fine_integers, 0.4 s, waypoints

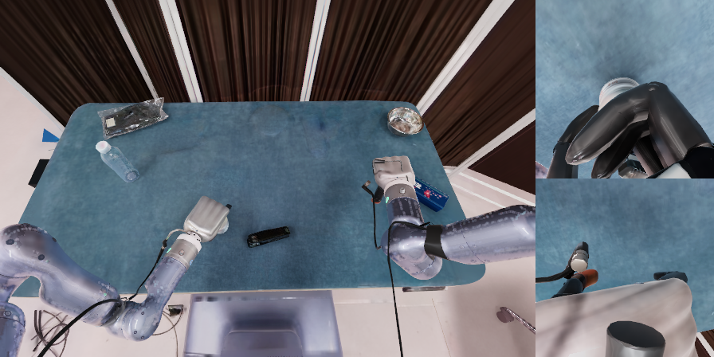R 439 -319 130, 7 -1 -100, 97 -21 7, 74, tips 1 82 133, -7 143 150, -15 76 83, -32 81 78, -49 78 72. L 369 125 52, 9 -20 -98, 87 -46 17, 52, tips 8 87 126, 24 132 145, 24 81 83, 41 86 74, 58 82 68. Camera 146 -1 725, 48 -2 -88, -3 -100 1
43937,-31886,13034,24104,19371,768,7351,58,8192,13321,-682,14265,15019,-1488,7583,8303,-3192,8101,7774,-4874,7824,7214,36921,12521,5159,25154,14919,-380,5223,751,8680,12624,2445,13171,14480,2440,8119,8304,4061,8598,7391,5817,8191,6796

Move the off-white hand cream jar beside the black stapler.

43918,-31892,13016,24117,19359,754,7883,61,8275,13245,-699,14181,15024,-1488,7583,8302,-3192,8101,7773,-4872,7824,7210,34394,10402,5154,25622,14015,-527,514,751,8677,12627,2446,13158,14479,2440,8119,8304,4061,8598,7391,5817,8191,6796
